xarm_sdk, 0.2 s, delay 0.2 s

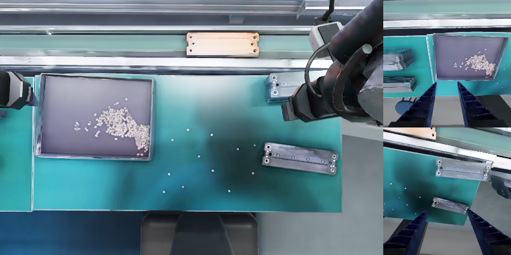R 356 -207 171, 0 0 -100, 18 -98 0, 80. L 369 308 173, 0 0 -100, 0 -100 0, 43. Camera 302 -1 704, 4 1 -100, 0 -100 -1
right.set_servo_cartesian([356.1, -207.1, 170.9, -179.8, -0.1, 10.5])
right.set_gripper_position(659)
left.set_servo_cartesian([369.1, 308.2, 172.5, -180.0, -0.1, 0.0])
left.set_gripper_position(354)

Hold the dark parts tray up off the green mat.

right.set_servo_cartesian([334.7, -213.5, 150.5, -180.1, -0.1, 26.1])
right.set_gripper_position(618)
left.set_servo_cartesian([366.6, 316.6, 155.0, -179.9, -0.2, -0.6])
left.set_gripper_position(313)
